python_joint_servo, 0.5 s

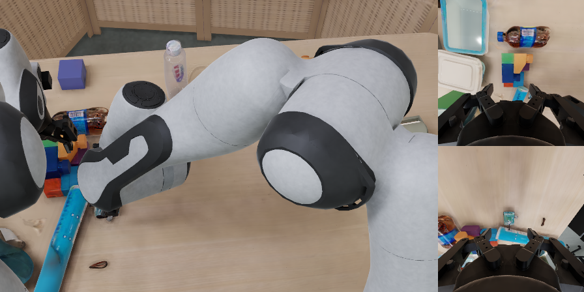R joints 27 25 20 -128 23 164 68, 395 201 85, 0 35 -94, -100 -1 0, 85. L joints 15 7 -7 -139 1 147 -38, 487 315 125, 1 -1 -100, 1 -100 1, 85. Camera -152 37 1078, 53 -7 -84, -13 -99 0
right.servo_j([0.467, 0.429, 0.358, -2.237, 0.402, 2.868, 1.185])
right.gripper.move(0.085)
left.servo_j([0.257, 0.122, -0.123, -2.433, 0.014, 2.557, -0.669])
left.gripper.move(0.085)

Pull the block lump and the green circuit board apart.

right.servo_j([0.470, 0.439, 0.358, -2.232, 0.392, 2.874, 1.196])
left.servo_j([0.259, 0.132, -0.125, -2.426, 0.022, 2.559, -0.679])
